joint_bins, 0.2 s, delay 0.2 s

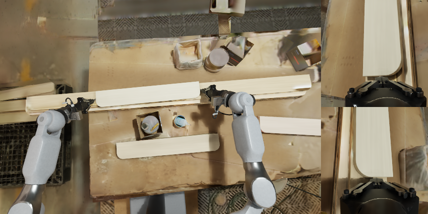R joints -149 -49 108 41 25 12 -57, 752 -327 99, 44 35 -83, 88 1 47, 0. L joints 146 46 -105 -54 -28 -1 52, 737 300 99, 46 -32 -83, -88 -3 -47, 0. Camera 522 -72 1088, 14 -1 -99, -7 -100 0

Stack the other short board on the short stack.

128 128 128 134 128 122 130 0 128 130 127 125 128 132 126 0
